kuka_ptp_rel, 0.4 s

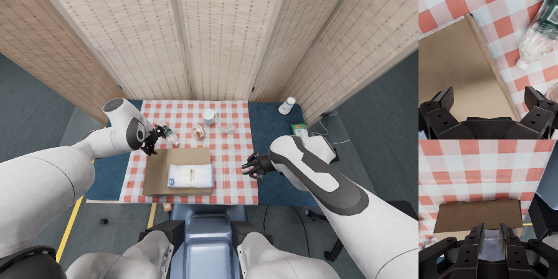R joints 6 -18 -15 -156 38 122 12, 349 -185 205, -7 60 -79, -100 -1 8, 20. L joints -7 0 9 -138 -11 135 -103, 477 247 182, -3 -14 -99, 93 -36 2, 85. Camera 207 -21 873, 40 1 -91, 1 -100 -1

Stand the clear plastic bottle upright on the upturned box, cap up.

R: PTP_REL {A1 0.08, A2 0.03, A3 0.05, A4 0.03, A5 0.02, A6 0.11, A7 0.00}
L: PTP_REL {A1 -1.63, A2 4.89, A3 -0.56, A4 5.06, A5 9.06, A6 4.05, A7 -1.54}
L: GRIP(85.0)
